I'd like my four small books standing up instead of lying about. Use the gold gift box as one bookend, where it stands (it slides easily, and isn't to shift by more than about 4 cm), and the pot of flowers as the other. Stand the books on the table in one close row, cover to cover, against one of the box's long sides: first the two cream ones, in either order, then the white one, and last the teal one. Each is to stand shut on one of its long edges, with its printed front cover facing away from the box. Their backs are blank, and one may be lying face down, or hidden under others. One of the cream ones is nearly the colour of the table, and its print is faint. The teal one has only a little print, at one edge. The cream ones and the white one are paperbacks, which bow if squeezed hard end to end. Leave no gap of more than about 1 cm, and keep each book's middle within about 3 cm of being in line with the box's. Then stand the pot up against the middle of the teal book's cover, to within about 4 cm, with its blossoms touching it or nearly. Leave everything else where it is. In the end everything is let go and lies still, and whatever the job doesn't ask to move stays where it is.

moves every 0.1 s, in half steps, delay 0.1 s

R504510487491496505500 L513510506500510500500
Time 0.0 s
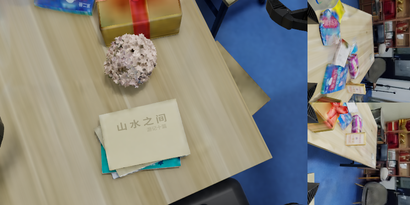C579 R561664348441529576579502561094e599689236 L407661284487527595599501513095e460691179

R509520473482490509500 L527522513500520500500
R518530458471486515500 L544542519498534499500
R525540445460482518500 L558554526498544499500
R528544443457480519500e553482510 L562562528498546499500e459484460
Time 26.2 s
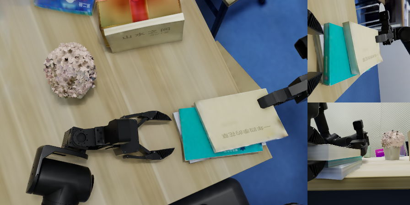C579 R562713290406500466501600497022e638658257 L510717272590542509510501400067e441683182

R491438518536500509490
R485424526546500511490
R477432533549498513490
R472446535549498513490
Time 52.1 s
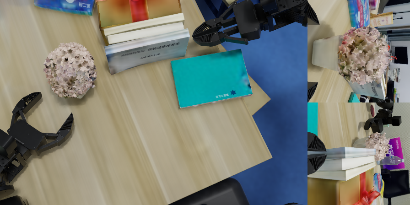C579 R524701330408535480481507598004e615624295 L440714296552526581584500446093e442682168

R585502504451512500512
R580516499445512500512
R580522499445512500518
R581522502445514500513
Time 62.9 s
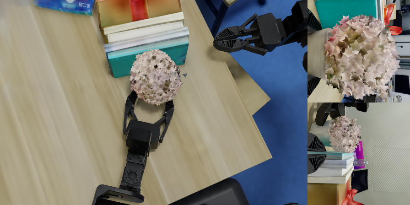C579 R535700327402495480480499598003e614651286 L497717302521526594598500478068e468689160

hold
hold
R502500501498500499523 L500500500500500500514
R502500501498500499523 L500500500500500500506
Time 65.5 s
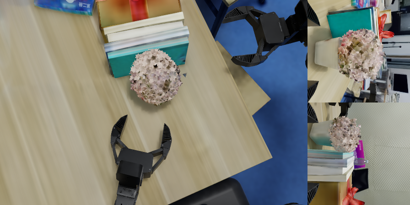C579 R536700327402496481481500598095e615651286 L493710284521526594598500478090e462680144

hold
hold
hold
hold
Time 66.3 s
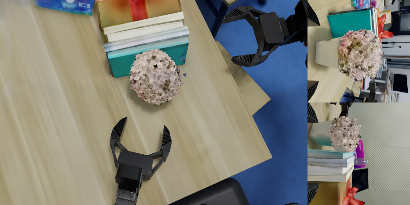C579 R536700327402496481481500598095e615651286 L493709284521526594598500478090e462679142

hold
hold
hold
hold
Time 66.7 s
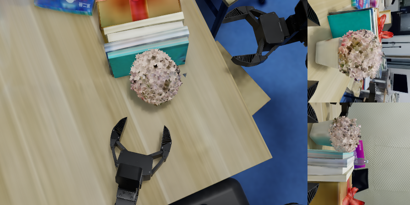C579 R536700327402496481481500598095e615651286 L493709284521526594598500478090e462679142

done
